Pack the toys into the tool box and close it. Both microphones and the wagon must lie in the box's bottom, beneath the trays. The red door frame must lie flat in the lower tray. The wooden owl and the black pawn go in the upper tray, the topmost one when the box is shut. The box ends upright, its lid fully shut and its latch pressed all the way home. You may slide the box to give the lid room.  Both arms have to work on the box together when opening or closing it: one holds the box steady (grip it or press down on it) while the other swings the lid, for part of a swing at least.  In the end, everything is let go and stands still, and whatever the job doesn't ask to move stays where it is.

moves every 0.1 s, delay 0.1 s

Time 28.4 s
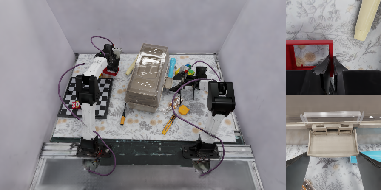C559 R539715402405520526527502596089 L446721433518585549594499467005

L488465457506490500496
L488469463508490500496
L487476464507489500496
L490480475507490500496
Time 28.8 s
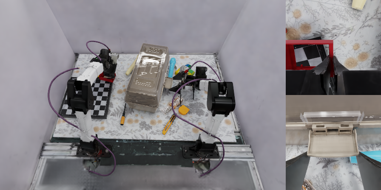C559 R539715402405520526527502596089 L443716417515586549596499473005

L489481475507490500496
L488481473507490500496
L486483464506489500496
L488482472506490500496
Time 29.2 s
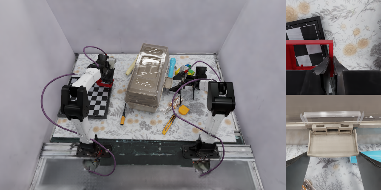C559 R539715402405520526527502596089 L440715406513586550598498478005

L488481473507490500496
L488484472507490500496
L485488462505489501496
L487488470505490501496
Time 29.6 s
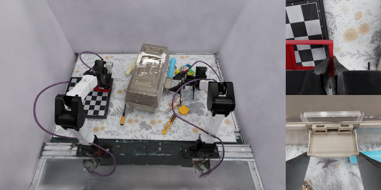C559 R539715402405520526527502596089 L437713393509585552599498485005

L487487471505490501496
L487490468504490501496
L485494459502489501496
L486493466503490501496
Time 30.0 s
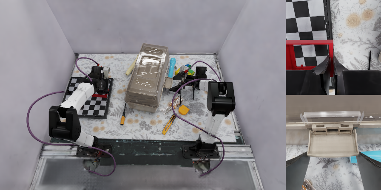C559 R539715402405520526527502596089 L435712384507584554599499490005

L486493465502490501496
L484496462501489501496
L482499454499488501496
L484499462499489501496
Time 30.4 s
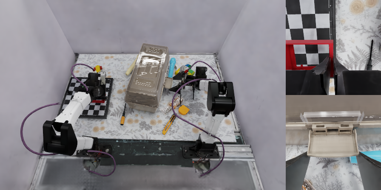C559 R539715402405520526527502596089 L432710374504583556600498495005

L485507468499490501496
L487517473499491502496
L488519478498492502496
L490518488500493502496
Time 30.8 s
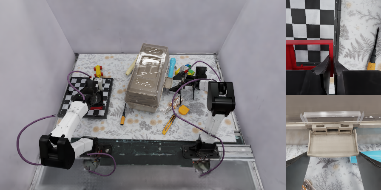C559 R539715402405520526527502596089 L430714364501584554600498500005

L492513499502494501496
L493516501502495501496
L493515503503495501496
L494511505504495501496
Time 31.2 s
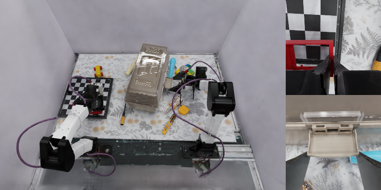C559 R539715402406520526527502596089 L429719362501585553600499501005

L495509506504495501496
L494508506503495501496
L494509505503495501496
L494510504502496501496
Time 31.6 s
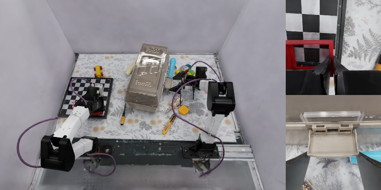C559 R539715402406520526527502596089 L429722363501584554600498501005

L494509504502496501496
L494505504503496502496
L495502504503496501496
L495500503503496501496
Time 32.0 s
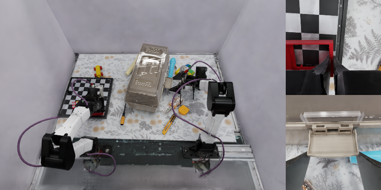C559 R539715402406520526527502596089 L429724363501584555600498501005

L495499503502496501496
L495499503502496502496
L495499503502496502496
L495500502502496501496
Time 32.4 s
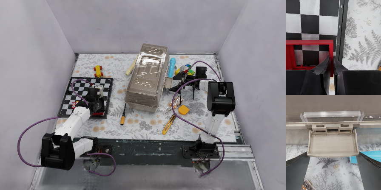C559 R539715402406520526527502596089 L429724363499583555600499503005

L496500501501497501496
L498500500
L498499501
hold
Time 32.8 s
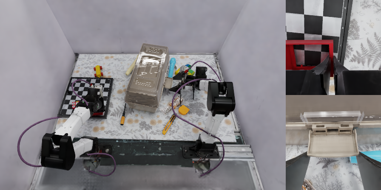C559 R539715402406520526527502596089 L428724363497583556600500505005

hold
hold
L500499501500500500532
L500499500500500500532
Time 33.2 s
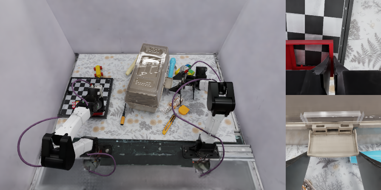C559 R539715402406520526527502596089 L428724363497583556600500505008

L500499500500500500527
hold
hold
hold
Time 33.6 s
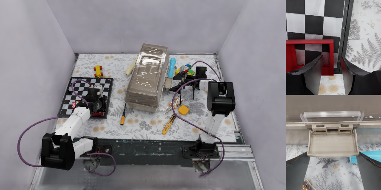C559 R539715402406520526527502596089 L428724364497583556600500505036

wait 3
L501486500
L500472500
L503458506501501499500
L505451511502502499500
L511468519500505499500
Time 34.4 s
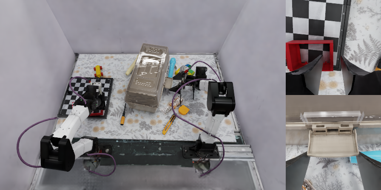C559 R539715402406520526527502596089 L428713367498581559600499505036

L516487525498507499500
L521503532497509498500
L518505524498508499500
L521498532503510497500
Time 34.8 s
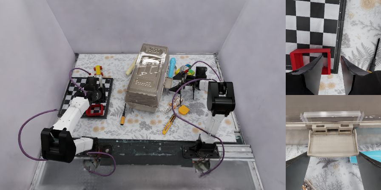C559 R539715402406520526527502596089 L431712374499583556600499504036

L524493539506511497500
L527494548506512497500
L525496540505511497500
L525496540505512497505
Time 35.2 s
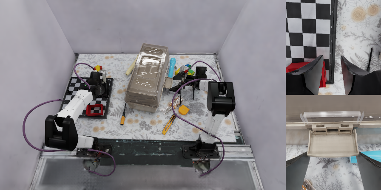C559 R539715402406520526527502596089 L435712384503582557600498498036

L525495541506512497505
L528495548506513497500
L526497539506512497500
L526497538505512497500
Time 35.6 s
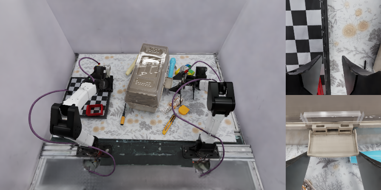C559 R539715402406520526527502596089 L440713395509580559600496491040

L527496539505512497500
L530496547506513496500
L527497539505512497500
L527499536505512497500
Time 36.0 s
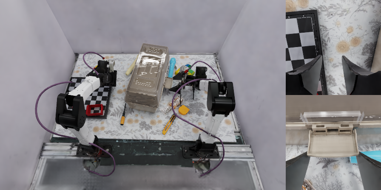C559 R539715402406520526527502596089 L445713407514578561599494485040

L528498538505513497500
L531497545505514497500
L527498537505512497500
L527499535504513497505
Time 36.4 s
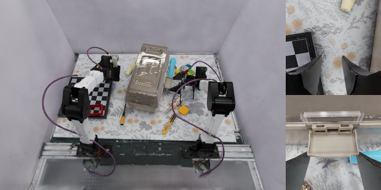C559 R539715402406520526527502596089 L450714418520576562597493478040

L528499534504513497505
L532498543504514497500
L528501532503512497500
L528504529501513498500
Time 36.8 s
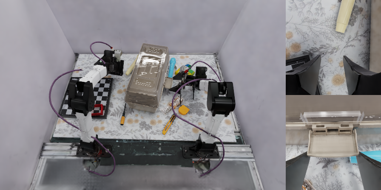C559 R539715402406520526527502596089 L456714432526573564595492470045

L528505527501513498500
L530503535502514497500
L528505527501513498500
L526507520499512498500
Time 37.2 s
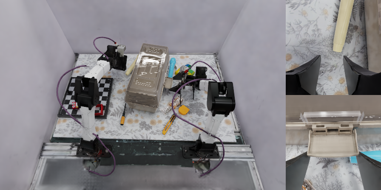C559 R539715402406520526527502596089 L460714442531570564593492464045

L524507514499511498500
L524504514499511498500
L522505511499510499500
L520505508499510499500
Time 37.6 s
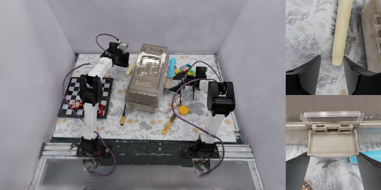C559 R539715402406520526527502596089 L464714449535569564591491460045

L519506504498509499500
L518507502498509499500
L518506503498508499500
L518506502499508499500
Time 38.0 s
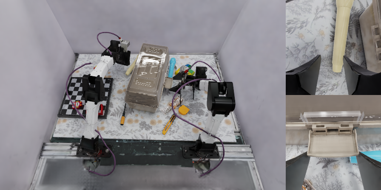C559 R539715402406520526527502596089 L465714452536569563590491458045

L518506502499508499500
L517506499499508499500
L516505498499507499500
L514505496498506499500
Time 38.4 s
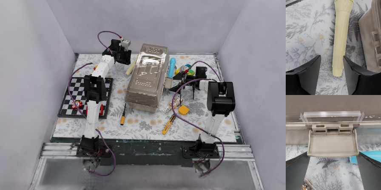C559 R539715402406520526527502596089 L466715454538569562589491456045

L514504496499506499500
L514504496499506499500
L514505496499506499500
L512505496499506499500
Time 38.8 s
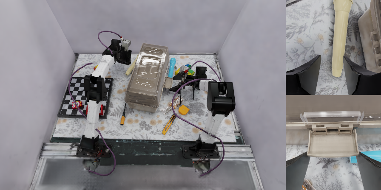C559 R539715402406520526527502596089 L468715453539569561589490455045

L508504497499504499500
L503501498
hold
L498498501
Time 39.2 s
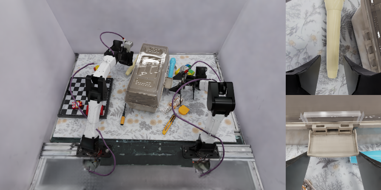C559 R539715402406520526527502596089 L470716452542569559587489451045

L498498501
L498498501
L498498501
L499498501
L499498501
L499498501
L499498501
L500498501
L500498501
L500498501
L499498501
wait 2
L503510502500500500508
L504520503500500500508
L504522503500500500506
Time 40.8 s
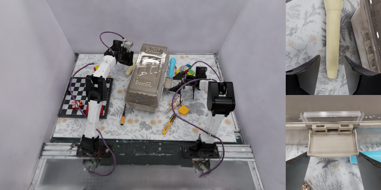C559 R539715402406520526527502596089 L471716453542568559586489451052

L503530503
L504537501
L504541500497500501500
L504539499497500501500
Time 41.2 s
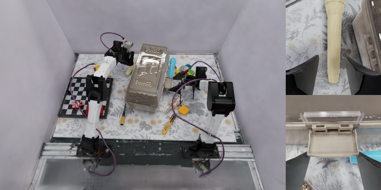C559 R539715402406520526527502596089 L471719455543567561586490451053

L504535498497500501500
L503530498
L503528497
L502529496
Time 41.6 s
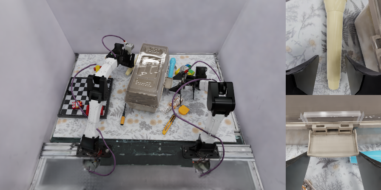C559 R539715402406520526527502596089 L472723455543567561586490450053

L502531495497499501500
L502527496497499501500
L502524496
L501521496497499501500
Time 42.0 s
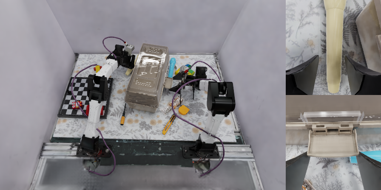C559 R539715402406520526527502596089 L472726455543567561586490450053

L501520496497499501500
L500521495497499501500
L500521495497499501500
L500519495497499501500
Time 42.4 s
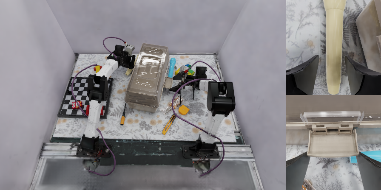C559 R539715402406520526527502596089 L472729454543568560586490450053

L500513497
L500504500
hold
L500497501
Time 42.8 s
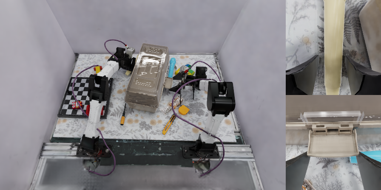C559 R539715402406520526527502596089 L472732454542569559587490451053

L500498500
hold
hold
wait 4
L500498500
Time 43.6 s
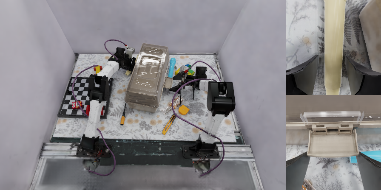C559 R539715402406520526527502596089 L472732454542569559587489451053

L500497500
L500497500
L500497500
L500497500
L500497500
L500497500
L500497500
L500498500500500500460
L500497500500500500460
L500497500500500500460
L500498500500500500469
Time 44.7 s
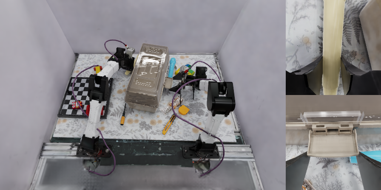C559 R539715402406520526527502596089 L472732454542569559587489451032

L500498500500500500469
L500498500500500500469
L500498500
L500498500
L499489501
L498480501
L495468503502500500490
L493457506505500499490
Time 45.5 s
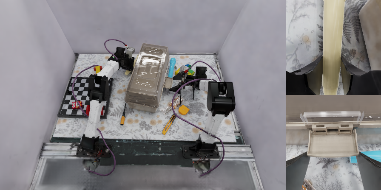C559 R539715402406520526527502596089 L472730453541571557587489452032

L490447510508500498490
L489436511511501497490
L490439513511501497490
L492447512511501497490
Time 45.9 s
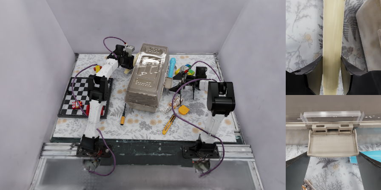C559 R539715402406520526527502596089 L471724453541570558587489452032

L495459510509502498490
L499472506507502498490
L500477505506503499490
L500476506507503498490
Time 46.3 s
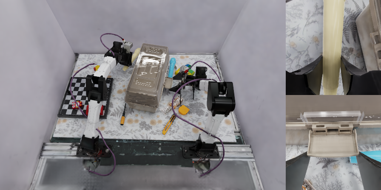C559 R539715402406520526527502596089 L470720454541568560587490452032

L500476506506502498490
L499477506506501498490
L499482506505500499490
L499491504503500500490
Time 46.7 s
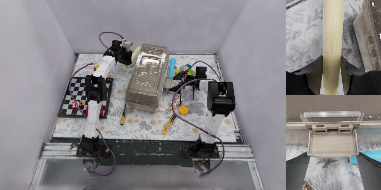C559 R539715402406520526527502596089 L470714455543565562586490450032

L500499503
L501504502
L501506501
L501506501
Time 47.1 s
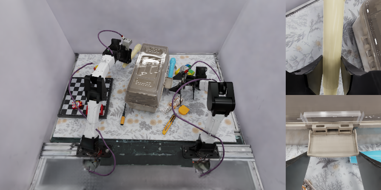C559 R539715402406520526527502596089 L470712456543564564586491450032

L500506501
L500507501
L500507500
L500508500
L500509500
L500508499
L500508499
L500508499
L500508499
L500508499
L500507499
L492487489500502500490
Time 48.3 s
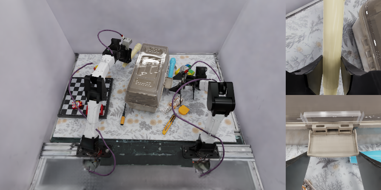C559 R539715402406520526527502596089 L470712456544564564586491450032

L483465478502504501490
L475445468504506501490
L479437474506505500490
L478417474510506499490
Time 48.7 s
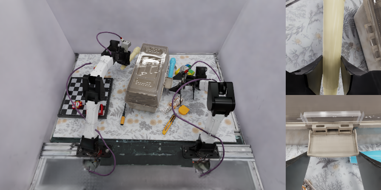C559 R539715402406520526527502596089 L464709450543566561585492448032

L480416469510508499490
L478423458506510500490
L476428450504510500490
L476432447503510500490
